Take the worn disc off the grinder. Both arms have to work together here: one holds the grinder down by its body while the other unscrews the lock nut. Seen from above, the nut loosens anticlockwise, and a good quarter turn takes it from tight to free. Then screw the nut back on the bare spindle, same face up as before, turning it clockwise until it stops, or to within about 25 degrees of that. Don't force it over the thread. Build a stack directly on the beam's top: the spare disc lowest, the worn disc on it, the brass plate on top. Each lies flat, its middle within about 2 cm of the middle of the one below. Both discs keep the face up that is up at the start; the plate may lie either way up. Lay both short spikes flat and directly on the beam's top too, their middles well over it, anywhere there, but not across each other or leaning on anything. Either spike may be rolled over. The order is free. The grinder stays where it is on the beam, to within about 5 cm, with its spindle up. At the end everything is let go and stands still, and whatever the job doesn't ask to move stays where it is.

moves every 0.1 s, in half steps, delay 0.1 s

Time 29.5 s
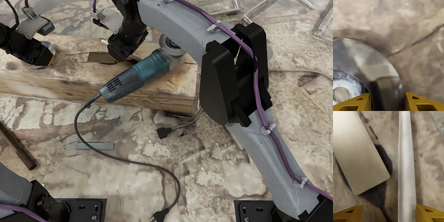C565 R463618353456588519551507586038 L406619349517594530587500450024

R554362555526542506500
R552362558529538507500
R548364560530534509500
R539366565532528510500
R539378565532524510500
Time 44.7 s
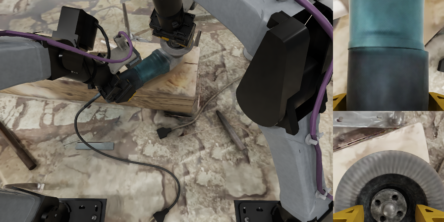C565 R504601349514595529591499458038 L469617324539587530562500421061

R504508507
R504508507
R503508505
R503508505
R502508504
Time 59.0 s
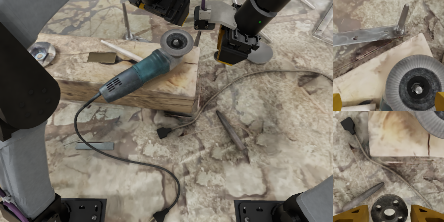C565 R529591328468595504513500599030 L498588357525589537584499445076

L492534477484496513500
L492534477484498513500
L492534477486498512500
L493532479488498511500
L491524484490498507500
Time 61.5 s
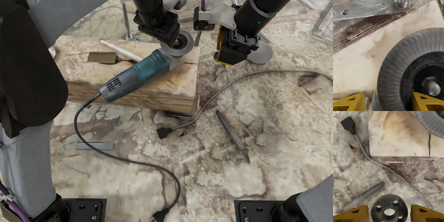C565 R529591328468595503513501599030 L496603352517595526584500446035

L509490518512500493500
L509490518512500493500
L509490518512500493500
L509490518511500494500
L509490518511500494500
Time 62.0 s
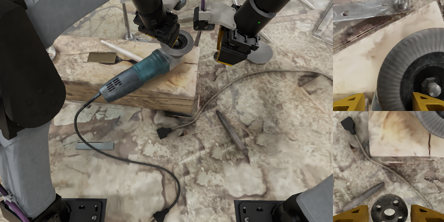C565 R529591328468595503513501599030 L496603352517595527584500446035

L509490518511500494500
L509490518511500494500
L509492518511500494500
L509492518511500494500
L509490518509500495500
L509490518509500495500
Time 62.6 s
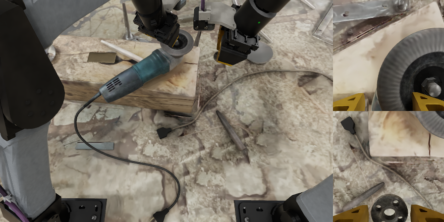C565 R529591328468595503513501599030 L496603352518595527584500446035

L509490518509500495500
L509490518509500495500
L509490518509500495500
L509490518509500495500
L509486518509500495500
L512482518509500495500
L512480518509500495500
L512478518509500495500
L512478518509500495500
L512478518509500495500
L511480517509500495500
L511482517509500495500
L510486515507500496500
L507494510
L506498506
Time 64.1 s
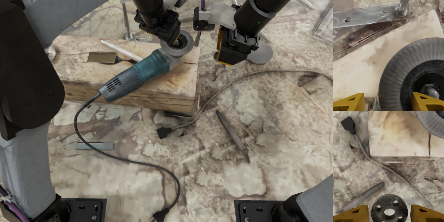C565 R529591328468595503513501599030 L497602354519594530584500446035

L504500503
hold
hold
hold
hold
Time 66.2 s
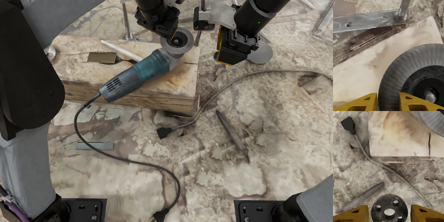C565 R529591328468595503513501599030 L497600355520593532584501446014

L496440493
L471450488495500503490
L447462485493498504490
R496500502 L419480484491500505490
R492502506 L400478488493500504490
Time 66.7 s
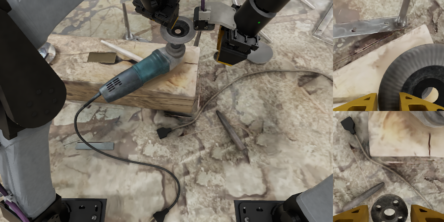C565 R529591328468595503513501599030 L497592355520592533584501446014

R476506519 L388476485
R460508535 L394462484
R441504550504500503490 L406454485506506494490
R431500553 L416454491510508493490
R430494556505502502490 L419460498511510492490
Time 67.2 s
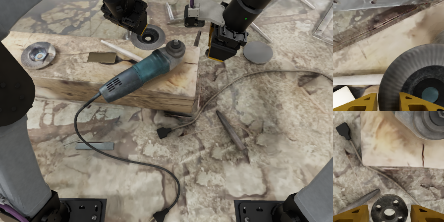C565 R524594334468595503511501599030 L476597354515595527586501449014

R432490555505504502490 L419466501511508492490
R434498551503506501490 L418470503511508492490
R440510544 L420468502512508493490
R452520533496506497490 L420468502514510492490
R460526524494504497490 L420466500514510492490
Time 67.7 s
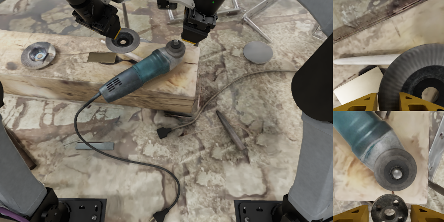C565 R509593347464593509511495599030 L459600354515595526586500450014

R478520510493504495490 L420468500514510492490
R485510506495504496490 L421468501512510493490
R495506496495504496490 L421470501512510493490
R499502494497504495490 L420472500512510493490
R501502493497504495490 L421478497511510494490
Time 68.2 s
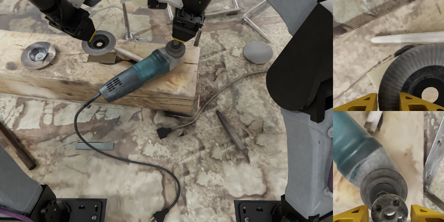C565 R505596351464593508512496599030 L441602354516595527586500449014

R501502493497502495490 L421482497511510494490
R501502493497502495490 L424484498511510494490
R501502493497502495490 L424492498509510495490
R501502493497502495490 L423498496506508494490
R501502497 L426504497503508494490
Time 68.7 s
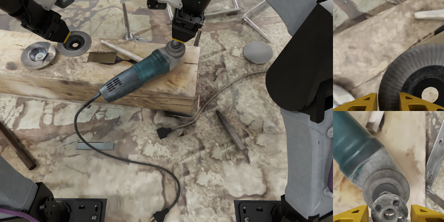C565 R504596350464593508512497599030 L424602354516594530586501449014

R504504500 L449506498503508494490
R505506502 L456504503503510494490
R504504500 L463494506505510493490
L461492507505508493490
L464488506506506494490
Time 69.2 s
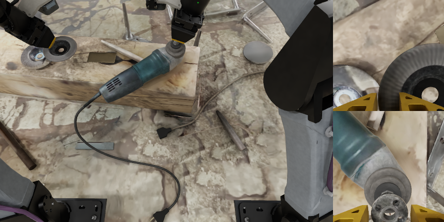C565 R504596350466594507513497599030 L413606353517594529585501448014

L471486502503506494490
L479484502503506494490
L481486503503506494490
L480488497502504492490
L480488497501504493490
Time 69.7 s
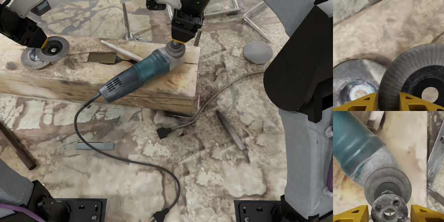C565 R505596350466594507513497599030 L408607354516594531585502447014

L486486499502504492490
L487486498501504493490
L491486496500504491490
L493486495500504491490
L494486494500504491490
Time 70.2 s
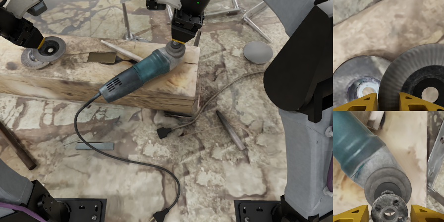C565 R505596350466594507513497599030 L405608355516594531585503447014

L497486495500504491490
L500484496500502491490
L500484496500502491490
L499484494500502491490
L501488493501502493490
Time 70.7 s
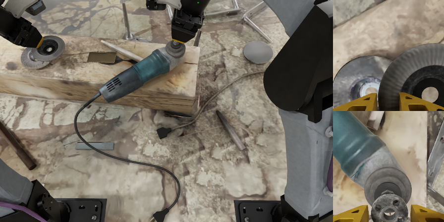C565 R505596350466594507513497599030 L404607355517593532584503447014

L502494492499502494490
L505500493
L506500494
hold
hold
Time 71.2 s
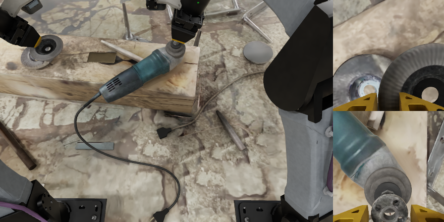C565 R505596350466594507513497599030 L404606354520593532584500446014

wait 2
R497504499 L495500503
R496508500 L488500504
R495512498496500497490 L469504510
R495516498494500497490 L452508517
R495516498494500497490 L438516520
R495504498 L438520515
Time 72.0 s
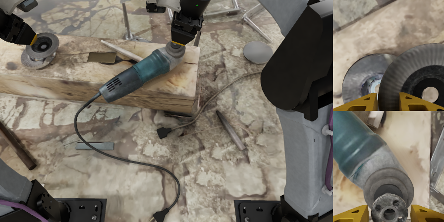C565 R504599350467594505513499599030 L400606356520592533584501446014

R496496497 L456516508
R496498497 L469516505
R496500497 L477516503
R496502497 L480516506
R496504497 L485522501
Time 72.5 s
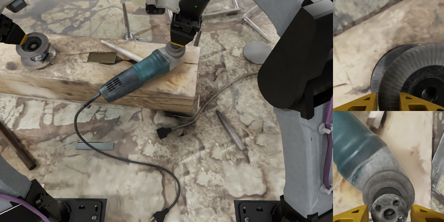C565 R504600350467594505513500599030 L390609359519592533584502446014

R496506497 L490524498
R496506497 L496518500
R498510496 L498520501
R498512496 L498524501
R499510498 L498526501
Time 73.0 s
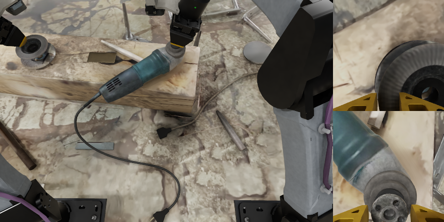C565 R504600350467594504512500599030 L389611359520593532584501446014

R499506498 L498532501
R501506497 L499534498
R501506497 L497532499
R501506497 L496528502
R501506497 L497524504
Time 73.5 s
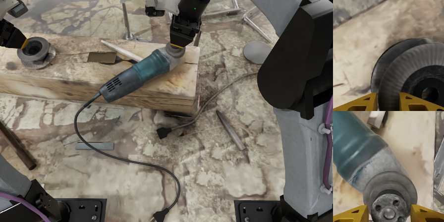C565 R504601350467594504512500599030 L389612359521593531584499446014

R501506497 L496524505
R501506497 L496522505
R501506497 L496522505
R501506497 L496520502
R501506497 L496514502
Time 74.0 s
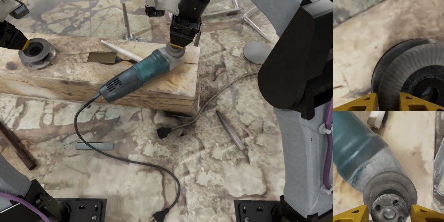C565 R504601350467594504512500599030 L389614359521593531584499446014

R501506497 L496504502
R501506497
R501506497
R501506497
R501506497
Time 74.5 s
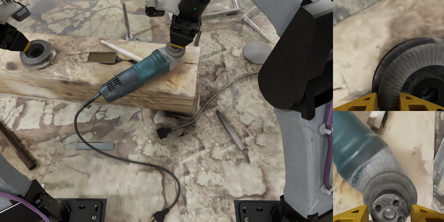C565 R504601350467594504512500599030 L389616359521593531584499446014

R501506497
R501506497
R501506497
R501506497499506498490 L502498499500500500537
R501506497499512498490 L502498499498500501537
R500506500499524498490 L502494499498500501528
R498506501499536498490 L502492499
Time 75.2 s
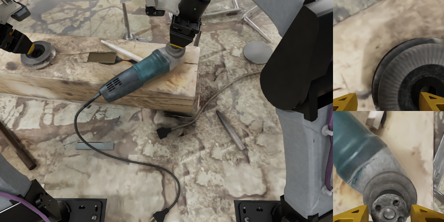C565 R504601350467594505516500599030 L389616359521593531584499446049

R499508503499546498490 L502484499
R497508504499550498490 L500476500
R496506505499554498490 L499466503
R496506505498554496490 L502464499
R496506502498556496490 L505460493
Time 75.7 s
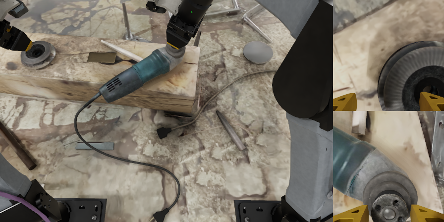C565 R504601350468594513541501591030 L388613360520592533584502446049

R497508504500556496490 L507460487495500498500
R499506503501556497490 L509448486495500498500
R499506503501556497490 L511438487493502499500
R499504503500556500490 L536440483491510500500
R497504504500556500490 L563454478487520500500
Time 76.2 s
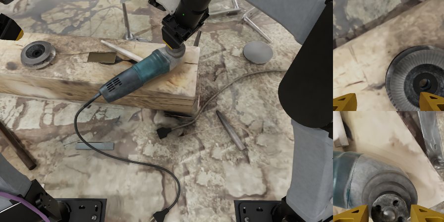C565 R504602350476594522569501573030 L387602362518591536584505446049

R496502502500556500490 L589480468482532501500
R498502501502558499490 L605484471484542504500
R499502503502558499490 L604486474488548511500
R498502501503558501490 L595486470489550513500
R498502501501558502490 L585484464491550516500
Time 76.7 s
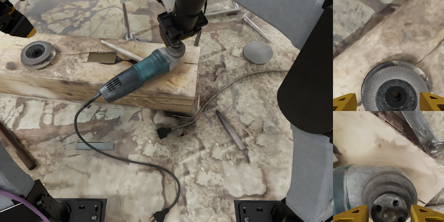C565 R504602350485595528589500546030 L402601361525593526571501429049

R498502501501558502490 L577476466494550519500
R498502501500558500490 L573474463497552520500
R496500502500558500490 L572472466497552520500
R497500504500558500490 L572472466499552519500
R497500504500558500490 L571474467500552521500
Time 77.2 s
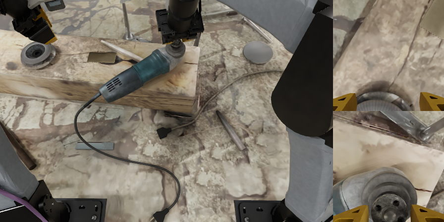C565 R504602350495594532599501514030 L417604359526595516545503411049

R496500502500556500490 L573474463500554521500
R496500502500556500490 L575474467500552521500
R496500502502542499490 L553470472502538517500
R496498502502538499490 L546470471501532515500
R496500502502534499490 L537470471501526515500
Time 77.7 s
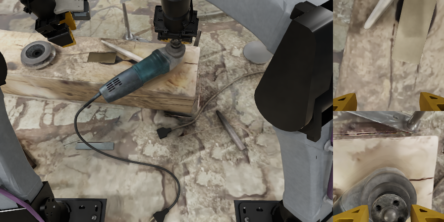C565 R504602350505595532599500484030 L432605357524597509516505401049

R496498505502530499490 L534468475503524514500
R495500503502526499490 L530468475503520514500
R495498503502520499490 L529468478504516512500
R495500503502516499490 L524468481504512512500
R493498504504514498490 L518466483506510511500
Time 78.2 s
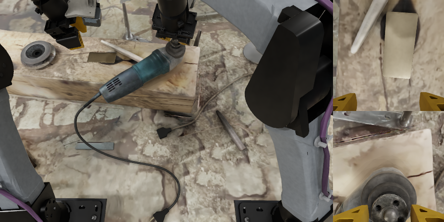C565 R504602350509595530595500470030 L438606355522597505504504400049

R493498504504512498490 L517466486506510511500
R494498506504510498490 L518466488506510511500
R492498506504508498490 L514466488507508510500
R492498506504508498490 L512466489507506510500
R492498506504506500490 L510466490507506510500
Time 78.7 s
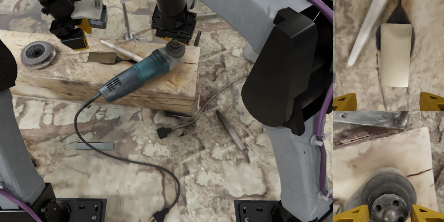C565 R504602350511595530594500466030 L442606354521598504500504400049

R495498503 L507466492507504510500
R495500503 L505466493507504510500
R495500503 L502466492506504508500
R495500503 L502466492506502508500
R495500503 L502466492506502508500
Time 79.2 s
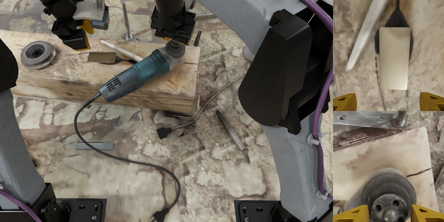C565 R504602350513595530593499463030 L443606354521598504499504400049

R495500503 L502466492506502508500
R495500503 L502468492506502508500
R496500502 L500480491503502505500
R496500502 L496496493
R496500502 L496508493
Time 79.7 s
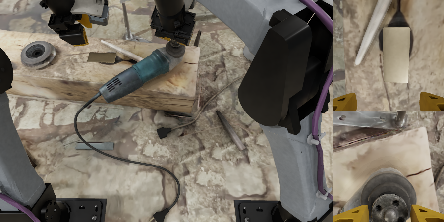C565 R504602350513595530593499463030 L443601354518598508497509400049

R496500502 L497510495
R496500502 L498508496
R496500502 L498506496
R496500502 L498506496
R496500502 L499506498
R496500502 L501506497
R496500502 L501506497
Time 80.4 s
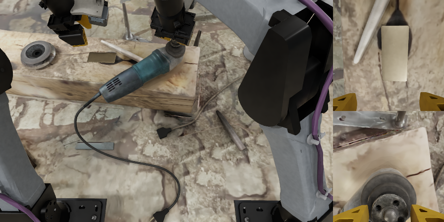C565 R504602350513594530593499463030 L443601353517598508497508400049

R496500502 L500506500
R496500502 L500506500
R496500502 L501504502
R496500502 L501504502
R496500502 L501504502
R496500502 L502504504
R496500502 L502504504
hold
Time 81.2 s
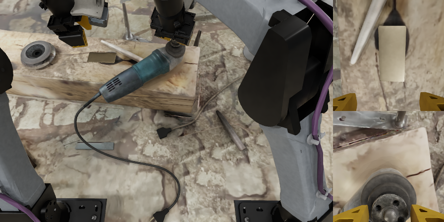C565 R504602350513594530593499463030 L443601353517598506497507400049

R496500502
R496500502 L501496502
R496500502
R496500502
R496500502
R496500502500498500521 L500498500502498499511
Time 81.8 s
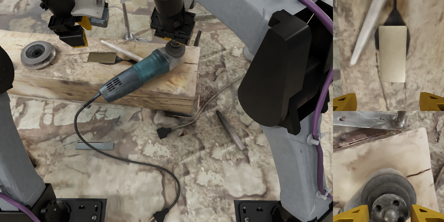C565 R504602350513594530593499463030 L443602353517598506497507400049

R496500502500498500521 L500498500502498499511
R496496502501498502519 L500498500500500500506
R509494495
R511486494
R511478494
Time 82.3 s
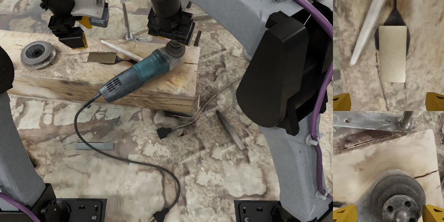C565 R502602351512594533593501464050 L443602353517598506497507400060

R512468493
R512460493
R512446493498500501500
R512434493501500502500
R521430484500500500500
R533440473495500496500
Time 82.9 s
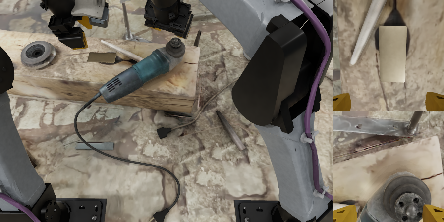C565 R500595353508593537593506464050 L443602353517598506497507400060

R545458462492498493500
R552462456494498492500
R558460451496496493500
R556444456503494496500
R553436467509490500500
